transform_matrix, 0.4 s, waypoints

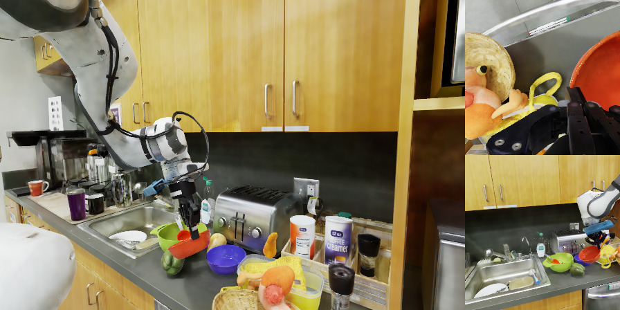R 459 5 179, -6 -31 -95, 54 79 -29, 2. Camera -87 -384 482, 90 43 -11, 43 -90 -2
matrix: -0.839 0.542 -0.058 0.459 0.531 0.790 -0.308 0.005 -0.121 -0.289 -0.950 0.179; gripper: 0.002

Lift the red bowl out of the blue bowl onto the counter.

matrix: -0.757 0.651 0.059 0.413 0.653 0.751 0.098 -0.032 0.020 0.112 -0.994 0.107; gripper: 0.000
